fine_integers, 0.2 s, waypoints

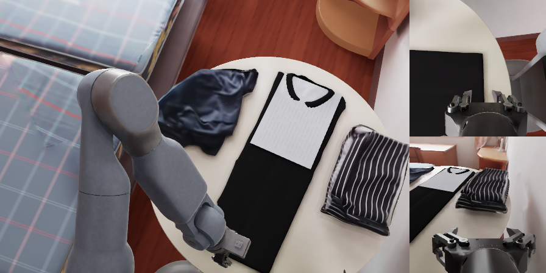R 299 -329 110, 78 22 -58, 27 -96 0, 103. L 203 2 58, 0 -31 -95, -100 1 0, 46. Camera 93 42 1187, 33 15 -93, 42 -91 0
29871,-32866,10976,-26661,-3749,-13676,10320,20293,225,5827,20325,-20622,3281,4576

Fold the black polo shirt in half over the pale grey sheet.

29871,-32866,10976,-26661,-3749,-13676,10320,19625,310,2470,20313,-20678,3254,4575
